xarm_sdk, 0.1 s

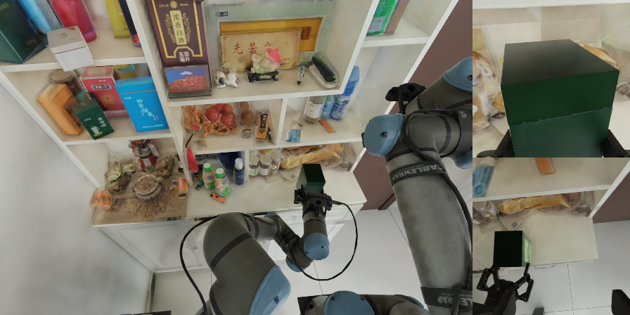R 397 -479 447, 34 -3 -94, -9 -100 0, 88. L 451 -360 130, 90 -30 -31, -32 -95 0, 79. Camera -44 -18 972, 64 -4 -77, -8 -100 -2
right.set_servo_cartesian([396.8, -479.1, 446.5, -179.8, -19.9, -5.0])
right.set_gripper_position(850)
left.set_servo_cartesian([450.7, -360.0, 130.4, -179.2, -71.8, -19.3])
left.set_gripper_position(769)

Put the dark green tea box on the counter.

right.set_servo_cartesian([396.7, -478.9, 446.4, -179.8, -19.9, -5.0])
left.set_servo_cartesian([460.6, -363.6, 120.5, -179.2, -71.8, -19.5])
left.set_gripper_position(520)
